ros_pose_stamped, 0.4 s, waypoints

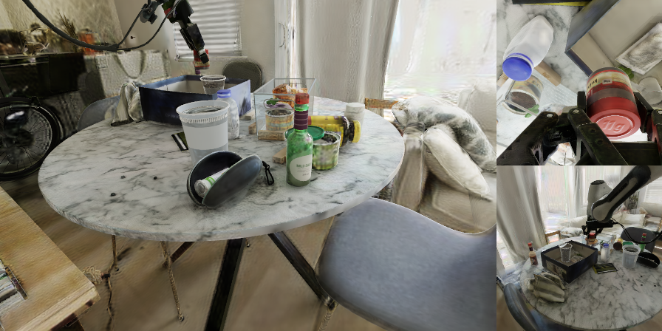R 671 -26 214, 29 -20 -94, 51 86 -2, 45. Camera 93 -643 277, 69 56 -46, 61 -79 -6
pose: {position: {x: 0.6714, y: -0.0263, z: 0.2135}, orientation: {x: 0.260, y: 0.949, z: -0.057, w: 0.169}}
gripper: {position: 0.0447}

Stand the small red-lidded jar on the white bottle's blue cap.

pose: {position: {x: 0.6422, y: -0.1165, z: 0.2227}, orientation: {x: 0.247, y: 0.951, z: -0.048, w: 0.182}}
gripper: {position: 0.0048}
